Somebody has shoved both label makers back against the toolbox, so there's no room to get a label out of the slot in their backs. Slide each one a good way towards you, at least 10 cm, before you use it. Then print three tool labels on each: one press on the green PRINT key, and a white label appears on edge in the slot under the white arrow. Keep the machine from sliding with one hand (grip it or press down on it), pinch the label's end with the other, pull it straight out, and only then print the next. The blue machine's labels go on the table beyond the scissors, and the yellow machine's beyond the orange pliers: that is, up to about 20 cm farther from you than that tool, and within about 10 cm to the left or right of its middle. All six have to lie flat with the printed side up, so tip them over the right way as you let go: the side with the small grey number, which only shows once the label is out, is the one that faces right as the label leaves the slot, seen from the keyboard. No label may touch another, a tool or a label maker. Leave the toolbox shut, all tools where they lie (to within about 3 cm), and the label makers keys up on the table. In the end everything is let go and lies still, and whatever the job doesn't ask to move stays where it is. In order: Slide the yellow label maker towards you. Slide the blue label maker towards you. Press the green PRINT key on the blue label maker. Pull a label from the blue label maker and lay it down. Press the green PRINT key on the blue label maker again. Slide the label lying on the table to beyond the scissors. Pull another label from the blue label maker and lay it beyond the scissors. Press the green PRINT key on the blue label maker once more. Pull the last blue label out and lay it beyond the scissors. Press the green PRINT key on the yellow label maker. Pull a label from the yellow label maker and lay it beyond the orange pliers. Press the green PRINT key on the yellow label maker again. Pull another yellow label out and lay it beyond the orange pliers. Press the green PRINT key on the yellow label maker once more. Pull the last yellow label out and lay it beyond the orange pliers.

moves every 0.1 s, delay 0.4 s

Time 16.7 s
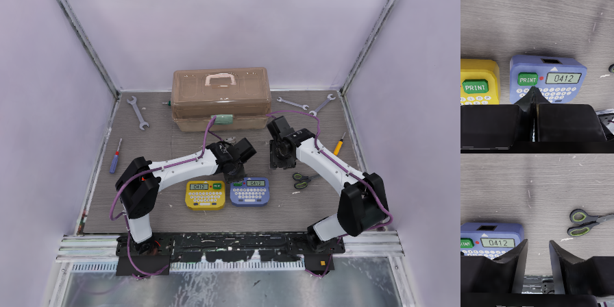C559 R547715364499594534600500503034 L509721354518592535596475514000

L498504498501498502500
L497504498501498502500
L497504498501498503500
L497504498501498503500
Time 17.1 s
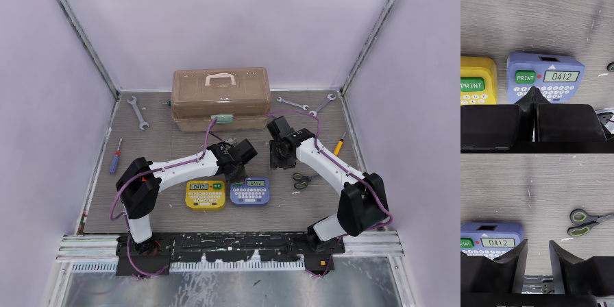C559 R547715364499594534600500503034 L510721354519592535596474514000

L497503498501498503500
L497502498
L497501499
L496501499
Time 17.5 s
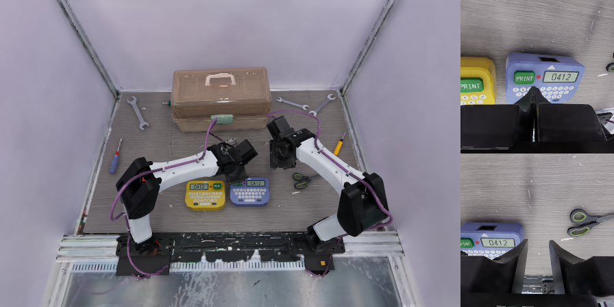C559 R547715364499594534600500503034 L510721354519591536596474514000

L497501498
L498501498
hold
hold
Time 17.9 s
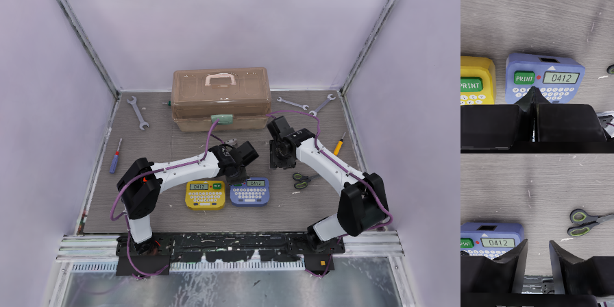C559 R547715364499594534600500503034 L510722353518591537596475516000

hold
hold
L498499506499502499500
L495499512499503499500
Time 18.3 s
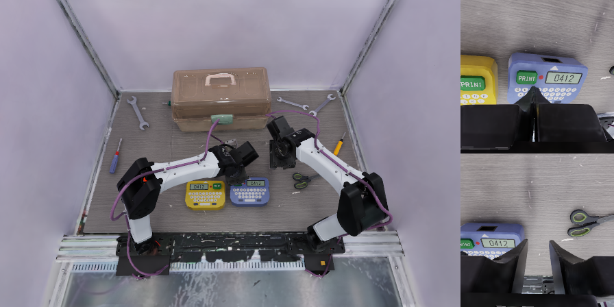C559 R547715365499594534600500503034 L509722353516591537596477516000

L495505514499503499500
L495510514499504499500
L499514510500504498500
L502515505500505498500
L504515503500504498500
L504514503500503498500
